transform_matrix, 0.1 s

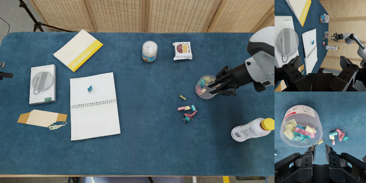R 558 -299 109, -12 59 -80, -99 1 16, 22. L 551 536 158, 7 -96 -26, 2 -26 97, 85. Camera 234 -14 824, 37 3 -93, 7 -100 -1
right matrix: -0.102 -0.988 -0.118 0.558 -0.809 0.013 0.587 -0.299 -0.579 0.155 -0.801 0.109; gripper: 0.022
left matrix: 0.997 0.023 0.074 0.551 0.077 -0.256 -0.964 0.536 -0.003 0.966 -0.257 0.158; gripper: 0.085

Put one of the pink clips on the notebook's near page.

right matrix: 0.042 -0.995 -0.094 0.523 -0.912 -0.077 0.403 -0.256 -0.408 0.069 -0.911 0.121; gripper: 0.024
left matrix: 0.997 0.023 0.074 0.551 0.078 -0.256 -0.964 0.536 -0.003 0.966 -0.257 0.158
